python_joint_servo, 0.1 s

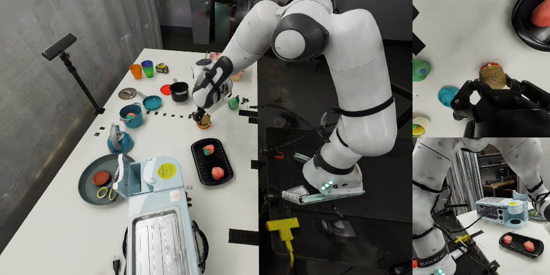R joints -20 37 -8 -116 12 153 2, 518 -284 36, 0 0 -100, 62 79 0, 63. Camera 411 467 823, 8 -63 -78, -99 -13 0
arm.servo_j([-0.346, 0.640, -0.144, -2.030, 0.203, 2.671, 0.030])
arm.gripper.move(0.063)

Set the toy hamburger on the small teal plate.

arm.servo_j([-0.365, 0.586, -0.162, -2.022, 0.189, 2.608, 0.009])
arm.gripper.move(0.024)
